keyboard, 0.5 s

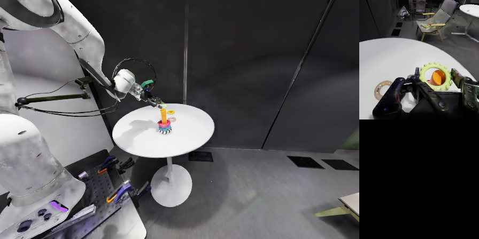R -126 282 714, 85 52 -11, -11 -4 -99, 64. Camera 498, 0 49 87, 100 1 0

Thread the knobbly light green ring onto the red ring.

> d1 f1 s3 x20
